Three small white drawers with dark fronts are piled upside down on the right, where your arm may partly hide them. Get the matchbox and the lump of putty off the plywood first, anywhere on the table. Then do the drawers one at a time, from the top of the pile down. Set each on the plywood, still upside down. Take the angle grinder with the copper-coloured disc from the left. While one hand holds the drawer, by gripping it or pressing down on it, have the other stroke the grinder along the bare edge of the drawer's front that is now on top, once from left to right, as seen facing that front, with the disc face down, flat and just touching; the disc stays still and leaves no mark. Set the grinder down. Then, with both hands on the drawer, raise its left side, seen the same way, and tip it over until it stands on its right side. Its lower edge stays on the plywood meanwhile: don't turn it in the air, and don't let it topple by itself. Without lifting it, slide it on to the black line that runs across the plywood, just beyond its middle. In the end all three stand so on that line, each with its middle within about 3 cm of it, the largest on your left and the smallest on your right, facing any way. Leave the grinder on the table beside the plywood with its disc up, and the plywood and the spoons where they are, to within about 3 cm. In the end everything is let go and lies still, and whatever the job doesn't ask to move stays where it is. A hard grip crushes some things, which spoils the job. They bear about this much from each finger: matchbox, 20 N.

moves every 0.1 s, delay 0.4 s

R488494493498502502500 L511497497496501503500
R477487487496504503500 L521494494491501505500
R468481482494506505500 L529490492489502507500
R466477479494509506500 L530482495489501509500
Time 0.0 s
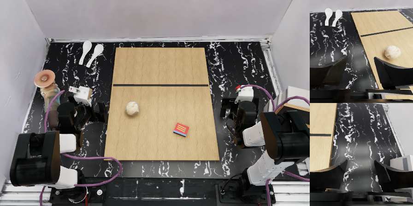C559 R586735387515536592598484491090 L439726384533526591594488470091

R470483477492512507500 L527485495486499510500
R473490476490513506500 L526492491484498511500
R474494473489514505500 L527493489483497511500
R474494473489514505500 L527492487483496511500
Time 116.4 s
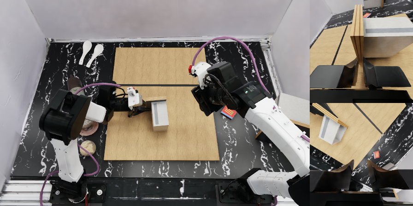C559 R542693363472580553576485563045 L495729380597519512508521403013

R496496503 L498499497
R496496503 L499499498
R497496503 L499498498
R497496503
R498497503
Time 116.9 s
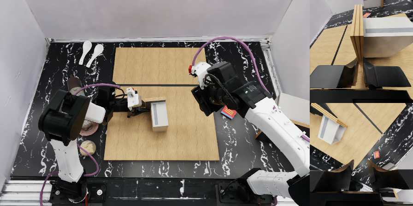C559 R542693363472580553576485563045 L494729379597519512508521403013

R499497502
hold
hold
hold
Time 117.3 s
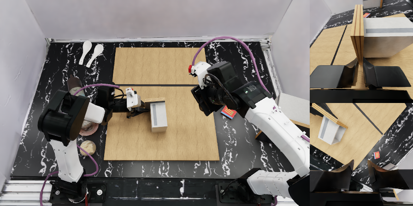C559 R541693363471579553576486563045 L494729378598519511507521402013

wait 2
L498492500500501500540
L495486499500500500540
L493480501502500499539
L494470506507500498512
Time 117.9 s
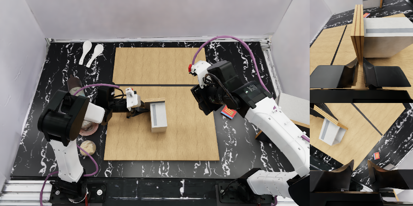C559 R541692364470579554576486563045 L494729378598519511507521402013

L498473509509501497507
L501479509509501498500
L503483510510501498500
L503483512511501498500
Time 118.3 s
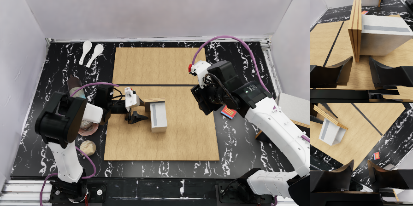C559 R541692364470579554576486563045 L492730376597522510508512401058

L504481513512501497500
L504480514512501497500
L504480514511501497500
L503482513511500497500
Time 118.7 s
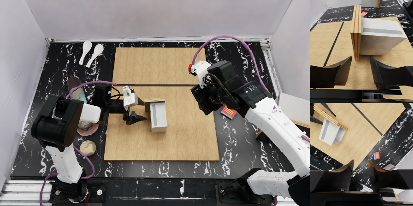C559 R541692364470579554576486563045 L491728375597522509507510401062

L503484512509500498500
L502490507506500498500
L501495504
hold
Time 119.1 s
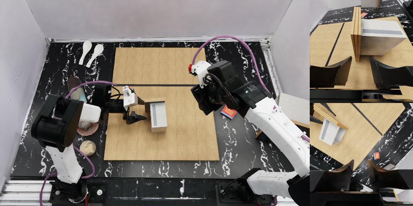C559 R541692364470579554576486563045 L491727376597521509507514401062

L500502500
L499503499
L499503499
L499503499
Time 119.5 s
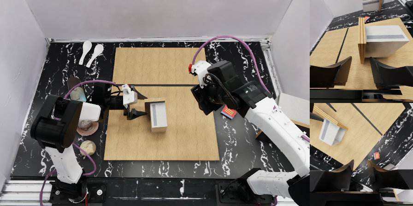C559 R541692364470579554576486563045 L492723378598518511507521403062

L499503499
L500503499
L500503499
L500503499
L500503499
R509500500501508500500 L503515498497499501495
R519500500501516501500 L506527498497499501495
R527500499501523502500 L506527498497499501491
R533502498501528501500 L504523496497499501491
R536508497499530500500 L503513495498499501491
R537511496498530500500 L503508495499499501491
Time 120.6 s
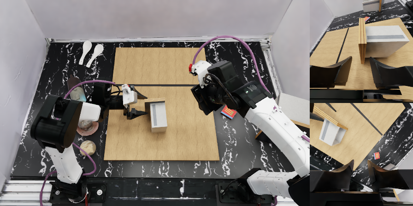C559 R541692364471578555578486561045 L492723378598518511507522403059

R538513496497531499500 L502510495499499501491
R538512495498531499500 L502511494498499501491
R537511494498531499500 L502510495498499502491
R538511494498531500500 L502509496498499502491
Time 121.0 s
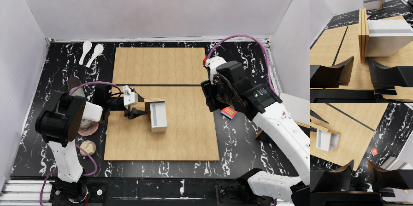C559 R549688365481574564591488540045 L492727379598518511507520402047

R539511493498531500500 L501505499499499501491
R539511493498531499500 L499504499499499501491
R538511492498531499500 L499502500500500500491
R537511491498531499500 L500500500500500500491
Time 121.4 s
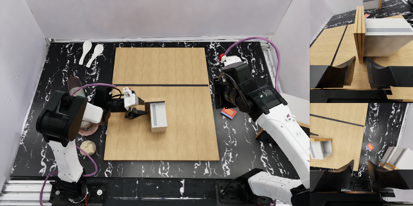C559 R557688365496574567598490517045 L492728378598518511508520402036

R537511491498532499500 L504499505500500500491
R537510491498532498500 L509499510500499500491
R536509491498531498500 L515498516500499500492
R536508492498531497500 L520496520500499499494
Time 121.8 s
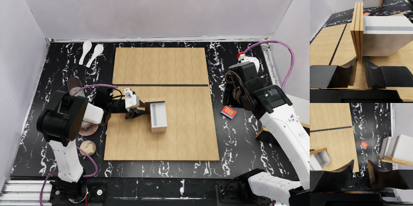C559 R568688365515573566599494484045 L492730378597519512508519402022

R535507492499531497500 L524495525500498499494
R535505492499531497500 L525495529499497500495
R535506490499531497500 L526495531499496500495
R535505489499531496500 L527495532499496500506
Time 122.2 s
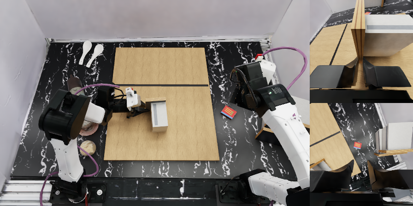C559 R578689363532573560590496457045 L494730380597519512509519402013

R534506488499531496500 L526495532499495500500
R533506487498531496500 L526495532499495500500
R533506486498531495500 L526495532499495500500
R533506485498531495500 L526495532499495500500
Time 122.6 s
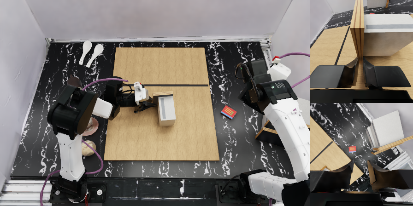C559 R587690362547573550574499433045 L502730387597519513510520402013

R533506484498531495500 L526495532499496500500
R533505483498531495500 L526495532498496500500
R533505483497531495500 L526495531498496500500
R532505482496530494500 L526496530498495500500
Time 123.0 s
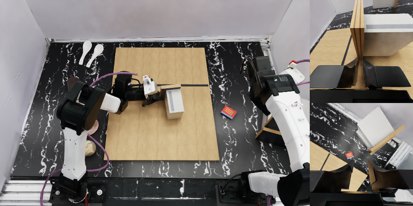C559 R595690361558573536551501414045 L510730395597519516513520403013

R531505482496530494500 L526496530498496500500
R531505481496530494500 L526496530498496500500
R523504483495521495500 L526496530498496500500
R515503485494513495500 L525496529498495500500
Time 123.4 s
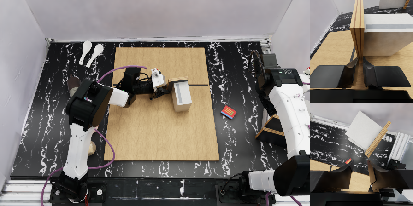C559 R604691358566573519523504403045 L517730404596519519515520403013

R507502488493505495500 L524497527498496500500
R505501489493502495500 L522497524498496500500
R505501490492501495500 L518498521498496500500
R505501490492500495500 L512498514498497501500
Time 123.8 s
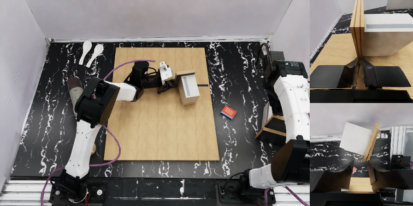C559 R611692357569572503497506400045 L525730412596519522518520404013

R504501492493500496500 L510499512498497501500
R503501495495500497500 L509499511498498501500
R502501497497500499500 L510500511
L509500511
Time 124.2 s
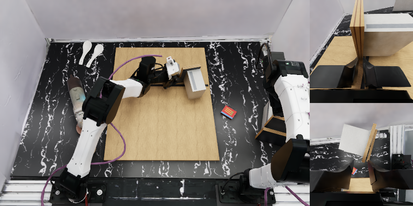C559 R612692355570572500494506400045 L531730419595518524520520404013

L509501510
L509502509498498500500
L508502509498498500500
L506502506498498501500
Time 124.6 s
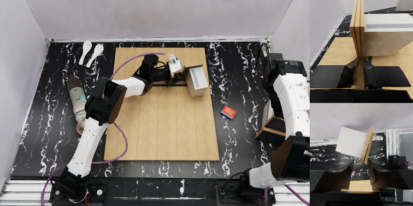C559 R613693354572569496493501400045 L533730422595518525521520404013

L505502504
L503502503
L503502503
L503502503
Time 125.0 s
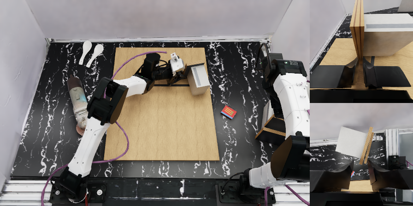C559 R613693354572569496493501400045 L535730424595518525522520404013

L503502502
L501502501
L500502500
L500502500
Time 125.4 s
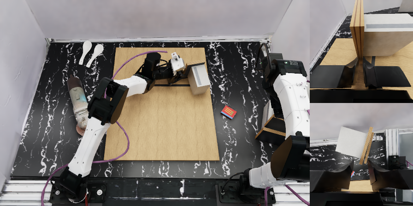C559 R613693354572569496493501400045 L536730424595518525522520404013

L500502500
L500502500
L500502500
L500502500
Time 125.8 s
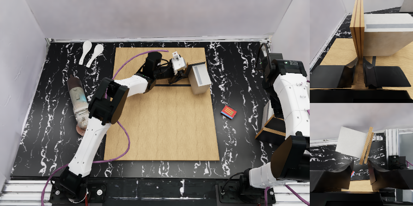C559 R613693354572569496493501400045 L536730425595519526522520405013

L500502500
L499502500
L499502499
R505508496500506502500 L499498500500500500538
R512515492500512504500 L500493500500500500538
R518522489500517506500 L500491500501500499528
R519526488500520506500 L501483501503501498500
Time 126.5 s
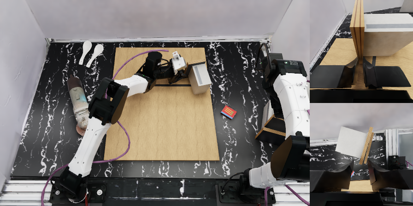C559 R613693354572569496493501400045 L536730425595519526523519404013

R513524491500516505500 L501480501504502497500
R509522493501512504500 L501481501505502497500
R508519494501509503500 L501480501505502497500
R509518493501509503500 L501480501505502497500
